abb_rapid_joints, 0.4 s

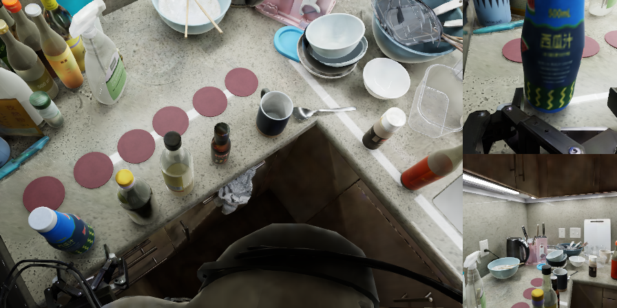R joints 43 19 35 -150 -121 111 -18, 255 440 69, 85 35 -39, 38 -92 -1, 88. Camera 156 201 853, 37 -8 -92, -4 -100 7
MoveAbsJ [42.7,19.4,34.6,-149.8,-121.1,111.4,-17.7], vmax, fine, tool0;
g_MoveTo 88.2;

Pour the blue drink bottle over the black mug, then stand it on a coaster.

MoveAbsJ [43.3,19.8,34.0,-149.3,-122.0,110.8,-18.2], vmax, fine, tool0;
